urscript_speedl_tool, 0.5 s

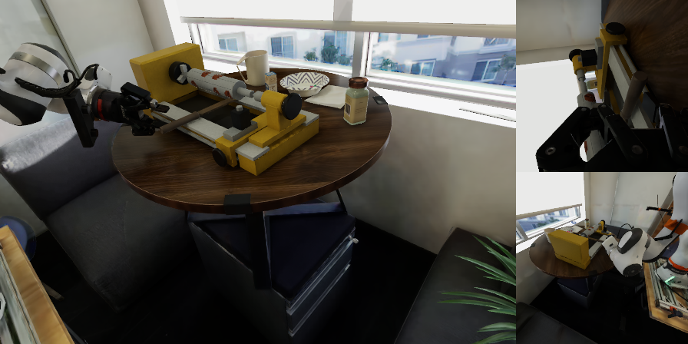R -257 291 629, 95 23 -20, -21 97 14, 48. Camera 370, -7 60 79, 99 11 0

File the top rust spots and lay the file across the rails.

speedl(in_tool([-0.001, 0.000, 0.025, 0.00, 0.01, -0.01]), a=5)
rq_move(117)
